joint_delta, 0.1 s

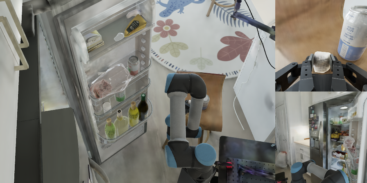R joints -222 -12 122 -258 -120 17, 394 -339 622, 21 -87 -45, -97 -23 -1, 33. Camera -283 703 2588, 42 -35 -84, -65 -76 0

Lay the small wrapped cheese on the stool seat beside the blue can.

R500504500503501501523
